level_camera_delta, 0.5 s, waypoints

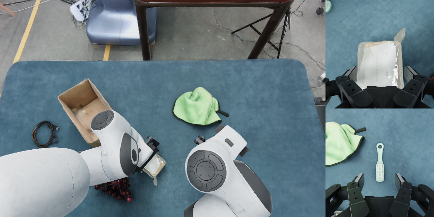R 168 682 133, 29 92 27, 68 0 -73, 56. L -56 833 131, 32 93 -18, -65 8 -75, 85. Camera 876, 0 92 39, 100 0 0

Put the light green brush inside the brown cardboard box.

R514622513498501501499 L445406504497481508500
